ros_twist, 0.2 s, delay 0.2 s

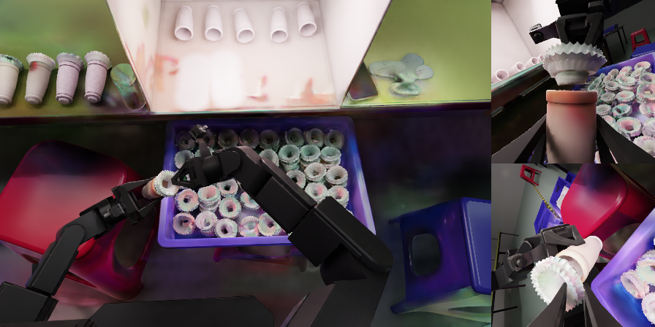R 426 -55 -15, -3 85 -52, 42 -46 -78, 17. L 425 4 -60, 44 -89 12, -79 -45 -42, 47. Camera 107 -176 750, 42 -5 -91, -5 -100 3

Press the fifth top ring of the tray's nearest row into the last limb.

right_twist: {linear: {x: 0.007, y: 0.018, z: -0.032}, angular: {x: 0.00, y: 0.00, z: 0.00}}
right_gripper: {position: 0.000}
left_twist: {linear: {x: 0.003, y: 0.001, z: -0.007}, angular: {x: 0.03, y: 0.02, z: 0.02}}
left_gripper: {position: 0.003}
